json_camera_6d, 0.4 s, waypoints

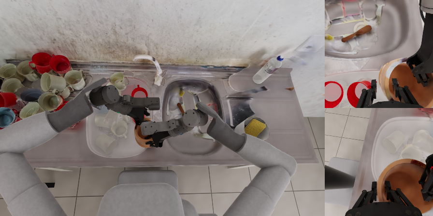R -63 139 782, -70 40 59, -23 -91 35, 16. L -66 46 801, 49 33 81, 2 92 -39, 32. Camera 1046, 8 -37 -93
{"right": {"position": [-0.063, 0.139, 0.782], "rotation": [-0.673, -0.110, -0.732, -0.227, -0.910, 0.346], "gripper": 0.016}, "left": {"position": [-0.066, 0.046, 0.801], "rotation": [0.874, -0.208, -0.440, 0.022, 0.920, -0.392], "gripper": 0.032}}

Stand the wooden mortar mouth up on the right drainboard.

{"right": {"position": [-0.062, 0.137, 0.782], "rotation": [-0.672, -0.111, -0.732, -0.220, -0.914, 0.341], "gripper": 0.000}, "left": {"position": [-0.085, 0.033, 0.772], "rotation": [0.875, -0.210, -0.436, 0.026, 0.920, -0.391], "gripper": 0.032}}
